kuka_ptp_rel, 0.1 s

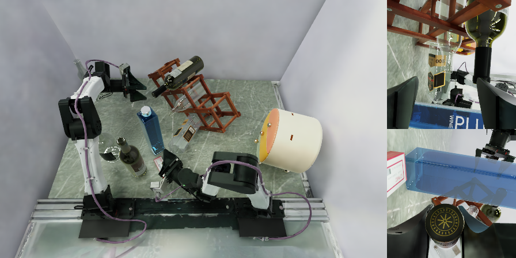R joints 75 119 32 76 25 -89, 212 85 78, 64 75 -16, 5 17 98, 27. L joints 6 137 115 -46 79 -17, 485 196 175, 19 -97 -17, -8 -18 98, 74. Camera -126 -3 854, 52 -4 -85, -1 -100 4

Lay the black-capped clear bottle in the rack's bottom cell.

R: PTP_REL {A1 -0.33, A2 0.30, A3 0.18, A4 0.33, A5 0.03, A6 -0.27}
R: GRIP(0.0)
